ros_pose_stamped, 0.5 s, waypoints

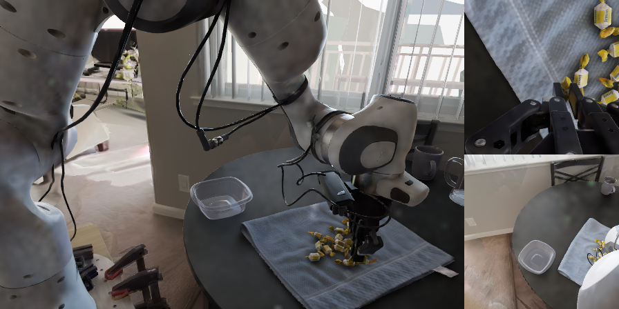R 571 -228 66, -4 -1 -100, 61 79 -3, 14. Camera 48 -503 531, 52 75 -41, 83 -56 2
pose: {position: {x: 0.5714, y: -0.2282, z: 0.0660}, orientation: {x: -0.323, y: -0.946, z: 0.009, w: 0.016}}
gripper: {position: 0.0139}

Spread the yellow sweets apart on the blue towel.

pose: {position: {x: 0.5668, y: -0.2266, z: 0.0319}, orientation: {x: -0.300, y: -0.954, z: 0.000, w: 0.003}}
gripper: {position: 0.0002}
